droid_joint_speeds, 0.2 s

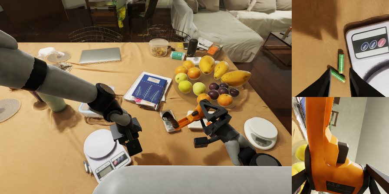R joints 48 61 14 -148 -69 -1 11, 408 -149 170, 87 49 2, -13 20 97, 72. L joints -83 42 -113 -101 -16 -11 -42, 331 128 63, -12 -6 -99, -41 91 0, 26. Torso joints 607. Base. Camera 63 59 591, 70 1 -71, 1 -100 0

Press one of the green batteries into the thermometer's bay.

[0.02, -0.31, 0.06, 0.01, -0.13, -0.27, -0.09, 0.65, 0.06, -0.05, 0.00, 0.04, -0.02, 0.04, 0.02, 0.71, 0.000, 0.000, 0.000, 0.00]
